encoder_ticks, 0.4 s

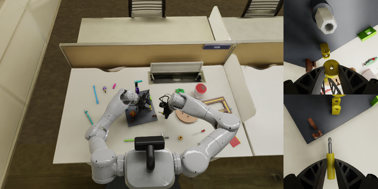R joints -5 -33 -15 -103 46 50 36, 402 -162 51, 8 25 -97, 95 -31 0, 12. L joints 46 -69 -44 -82 -167 -14 75, 450 -49 74, 1 -63 -77, 92 -30 26, 29. Camera -106 45 1272, 48 -3 -87, -4 -100 1
1991,1668,1872,872,2567,2616,2462,12,2571,1265,1542,1113,143,1888,2905,29

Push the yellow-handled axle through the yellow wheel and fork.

2002,1570,1846,944,2631,2608,2417,0,2591,1249,1513,1109,171,1892,2923,0
